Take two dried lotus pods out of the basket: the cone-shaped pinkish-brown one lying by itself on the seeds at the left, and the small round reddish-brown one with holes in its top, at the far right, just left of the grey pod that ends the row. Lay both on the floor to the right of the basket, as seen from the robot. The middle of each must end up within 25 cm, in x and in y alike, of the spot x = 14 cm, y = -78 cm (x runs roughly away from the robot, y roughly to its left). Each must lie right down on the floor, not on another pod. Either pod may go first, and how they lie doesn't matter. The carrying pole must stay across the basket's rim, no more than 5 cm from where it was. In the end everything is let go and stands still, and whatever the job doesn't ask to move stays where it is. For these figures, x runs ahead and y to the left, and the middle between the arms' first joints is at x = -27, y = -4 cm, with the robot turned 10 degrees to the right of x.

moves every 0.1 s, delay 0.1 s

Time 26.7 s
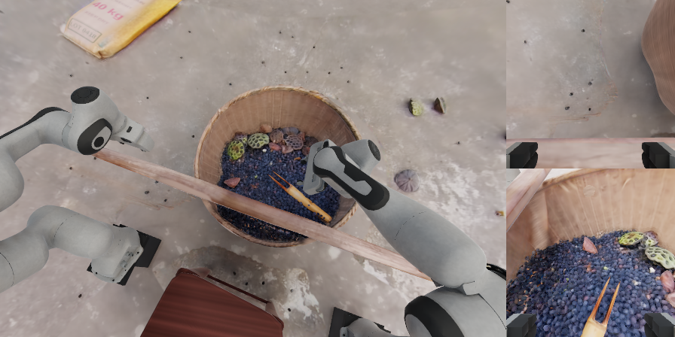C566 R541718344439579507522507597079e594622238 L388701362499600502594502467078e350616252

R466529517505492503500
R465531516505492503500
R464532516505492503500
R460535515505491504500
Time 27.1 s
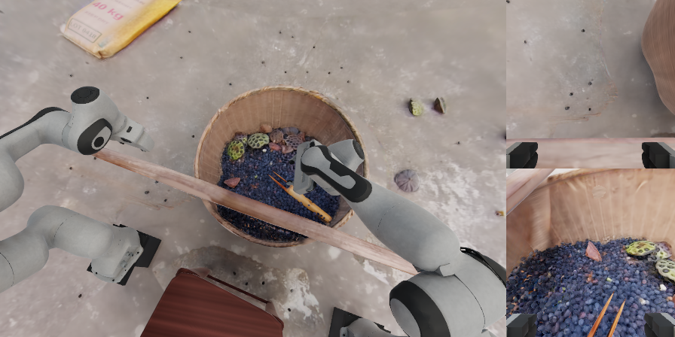C566 R532725346437577505512504599079e590627245 L388701362499600502594502467078e350616252

R466530514504493503500
R465532514505493503500
R464534514505493503500
R460536513505492503500
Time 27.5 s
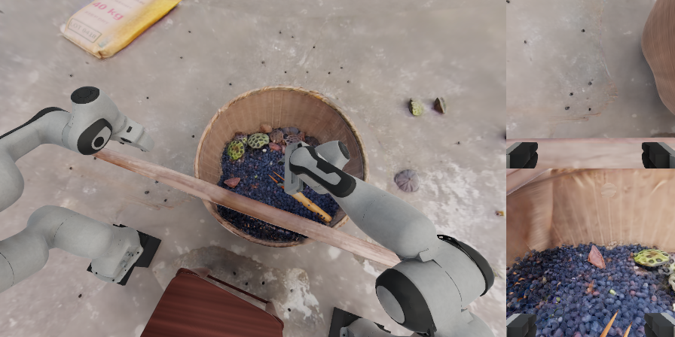C566 R521733348435576501503501600079e587634252 L388701362499600502594502467078e350616252

R466532512504493503500
R465534512504493503500
R464535513505493503500
R460537513505493504500
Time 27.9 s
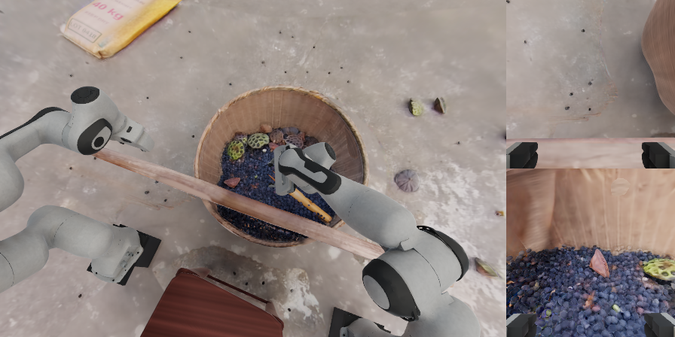C566 R512741349433574498495498600079e583641257 L388701362499600502594502467078e350616252

R466533512505494503500
R464534512505494503500
R465534512505494503500
R465533512505493503500
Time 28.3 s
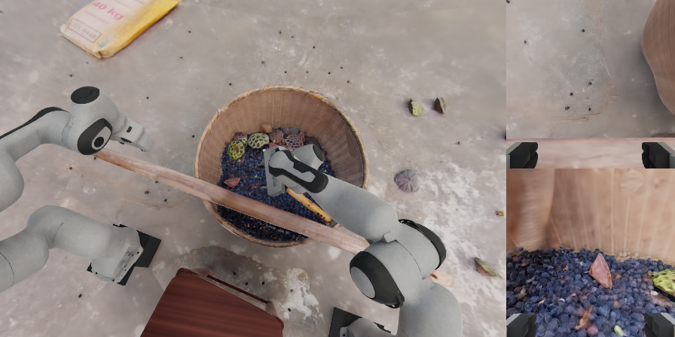C566 R503749350431573496489495599079e580649262 L388701362499600502594502467078e350616252

R473527510504495502500
R477525510503496502500
R480523510503496501500
R481521509503496501500
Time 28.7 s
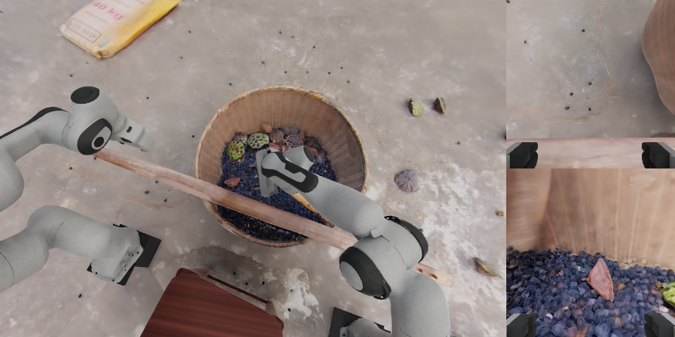C566 R497754351430571495486493599079e577655264 L388701362499600502594502467078e350616252

R482520507503496501500
R486517506503496500500
R487515505503496500500
R488514505503497500500
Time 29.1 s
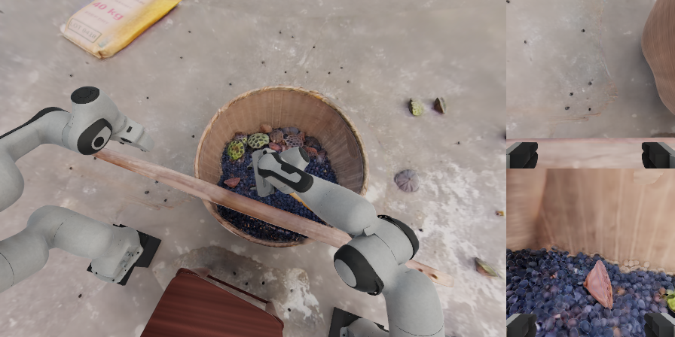C566 R494756352430571494484492598079e575659266 L388701362499600502594502467078e350616252

R488514505502497500500
R488515504502497500500
R489515504502497500500
R490514503502497500500
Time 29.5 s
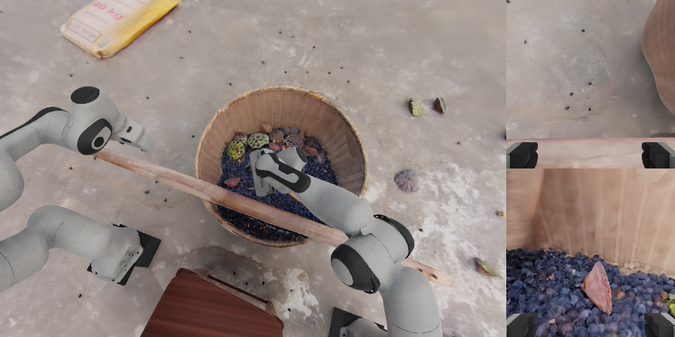C566 R492758353429571494482491598079e575661266 L388701362499600502594502467078e350616252

R492512503502497500500
R494511503502497500500
R495509503
R496508502
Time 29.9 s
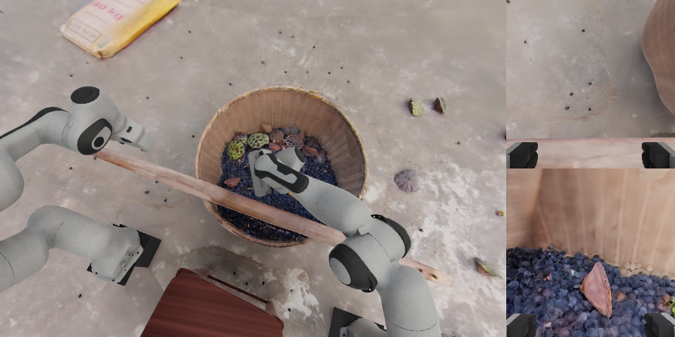C566 R491759353429570494481490598079e574663267 L388701362499600502594502467078e350616252

R496508502
R496508501
R496508501
R497506501
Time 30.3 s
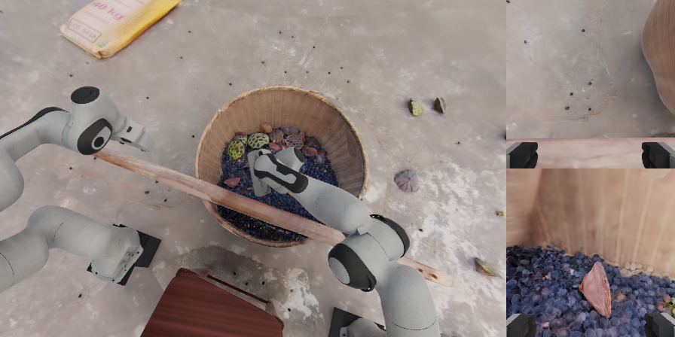C566 R490761353430571493480489597079e574664267 L388701362499600502594502467078e350616252

R498503501
hold
hold
R500498500
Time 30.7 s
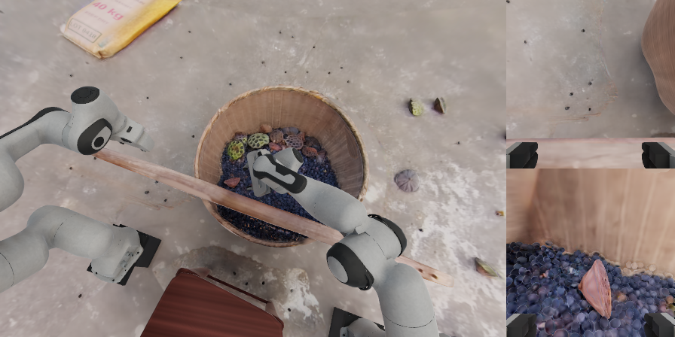C566 R490761354429571493480489597079e573666268 L388701362499600502594502467078e350616252

hold
hold
R501499498
R501499498
R501499498
R501499498
R501499498
R501499498
R501499498
R501499498
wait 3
R494505499
R487510500499501499500
R476519500499502499500
R466528502499503499500
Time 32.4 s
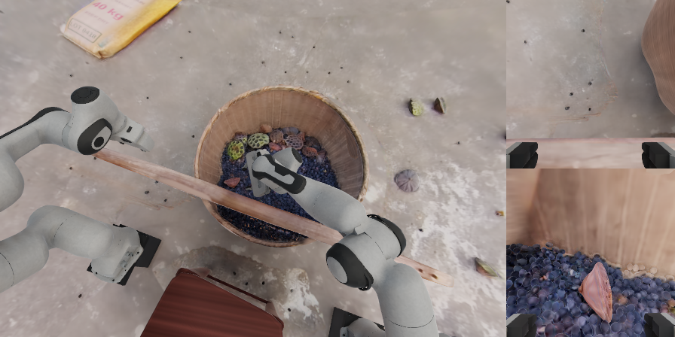C566 R487763351430571492478490597079e571668267 L388701362499600502594502467078e350616252

R463533506500504500500
R463535510501504500500
R469532513501504500500
R475527515502504500500
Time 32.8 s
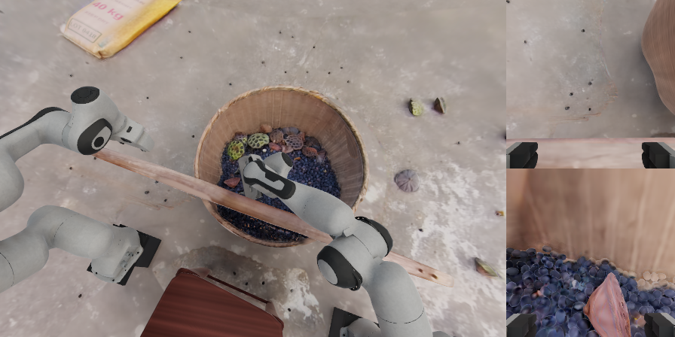C566 R478770349430571490478491597079e567675267 L388701362499600502594502467078e350616252

R482520516502505500500
R487515515502505500500
R491511514502504500500
R493508513502504500500
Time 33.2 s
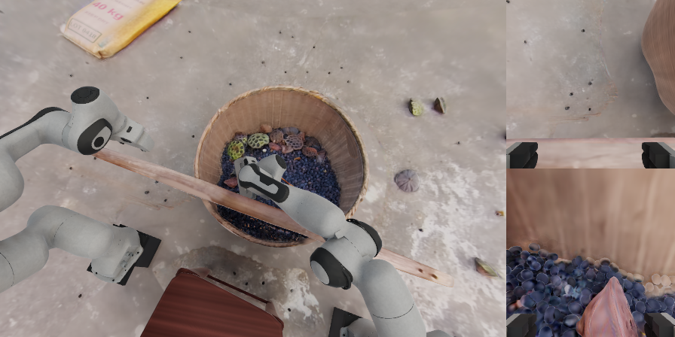C566 R475774350430571491478491597079e565681267 L388701362499600502594502467078e350616252

R494507512502504500500
R495506511502504500500
R495506510501504500495
R495506509501504500495
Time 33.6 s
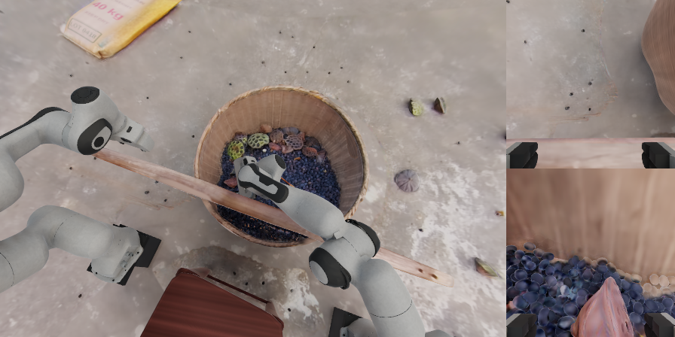C566 R475774351430570491479491597074e565683267 L388701362499600502594502467078e350616252

R495506509501504499494
R496505508502503499494
R497503507501502500495
R498501505501501500494
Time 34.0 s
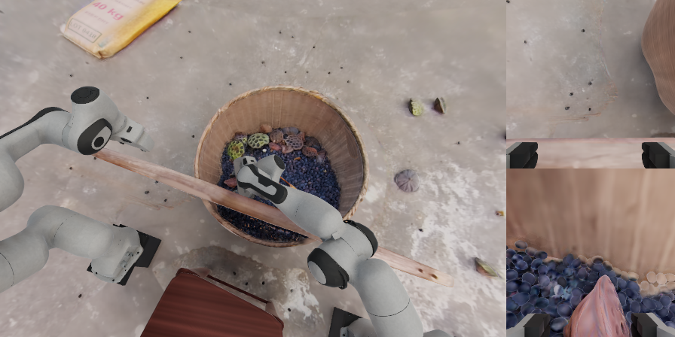C566 R473775352430571494481490598063e564685267 L388701362499600502594502467078e350616252

R500500503501500500494
R501500501500500500494
R501499500500500500494
R501499499500500500494
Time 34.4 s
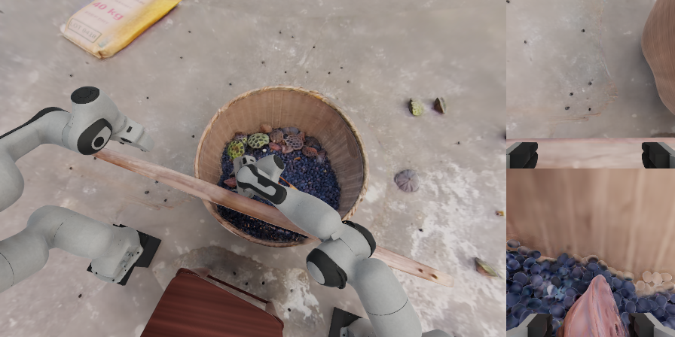C566 R473776353429571495482489598045e564686267 L388701362499600502594502467078e350616252

R501499499500500500494
R501499499500500500495
R501499499500500500495
R503494499500500500494
